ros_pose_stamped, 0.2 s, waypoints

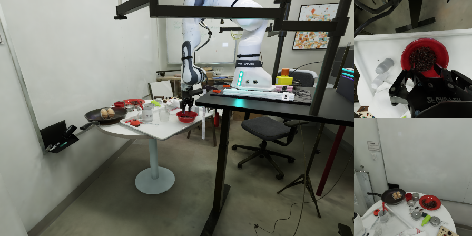R 387 -51 75, 0 0 -100, 22 98 0, 58. Camera -173 1008 473, 49 -80 -35, -86 -52 -1
pose: {position: {x: 0.3870, y: -0.0505, z: 0.0753}, orientation: {x: -0.110, y: -0.994, z: 0.000, w: 0.000}}
gripper: {position: 0.0584}

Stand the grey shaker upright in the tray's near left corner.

pose: {position: {x: 0.3757, y: -0.1262, z: 0.1035}, orientation: {x: -0.111, y: -0.994, z: 0.002, w: 0.003}}
gripper: {position: 0.0579}
